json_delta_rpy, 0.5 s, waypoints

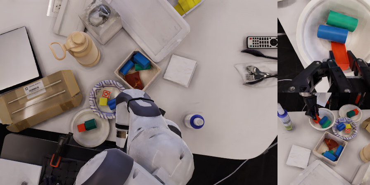R 317 -194 61, 6 15 -99, 93 -38 0, 29. Camera 338 -153 1177, 8 1 -100, 17 -98 0

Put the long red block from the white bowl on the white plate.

{"arm": {"position": {"x": -11.0, "y": 13.7, "z": 55.0}, "rotation": {"roll": -3.6, "pitch": 1.7, "yaw": -4.8}, "grip": 0.00}}
